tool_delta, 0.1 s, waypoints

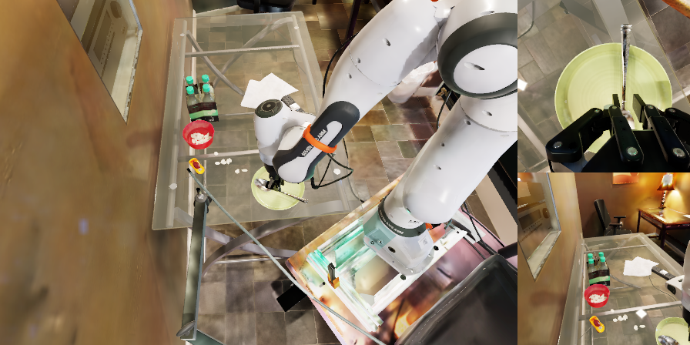R 68 843 470, 13 99 -7, -43 0 -90, 24. Camera 898, 0 85 53, 100 0 0

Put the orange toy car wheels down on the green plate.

R461504487500500500500
